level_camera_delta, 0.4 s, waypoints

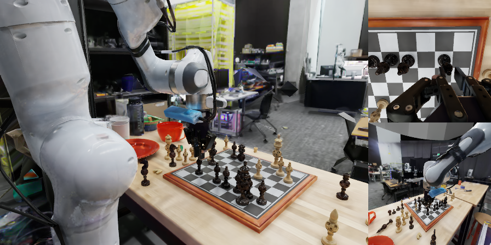R 47 304 729, 0 100 0, -66 0 75, 20. Camera 395, 0 25 97, 100 1 0

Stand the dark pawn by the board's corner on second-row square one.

R504472509500500500499
